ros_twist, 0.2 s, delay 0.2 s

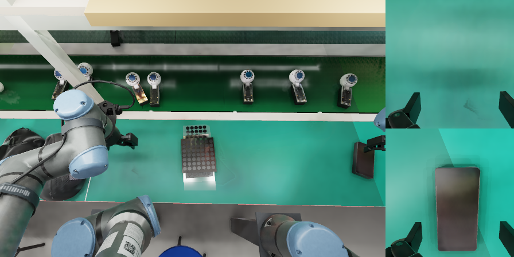R 285 -683 72, 0 0 -100, -38 -93 0, 88. L 294 279 94, 0 0 -100, 7 -100 0, 88. Camera 79 0 758, 41 2 -91, 2 -100 -1

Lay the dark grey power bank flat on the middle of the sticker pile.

right_twist: {linear: {x: -0.005, y: -0.001, z: -0.083}, angular: {x: 0.00, y: 0.00, z: 0.00}}
right_gripper: {position: 0.088}
left_twist: {linear: {x: 0.000, y: 0.000, z: 0.000}, angular: {x: 0.00, y: 0.00, z: 0.00}}
left_gripper: {position: 0.087}
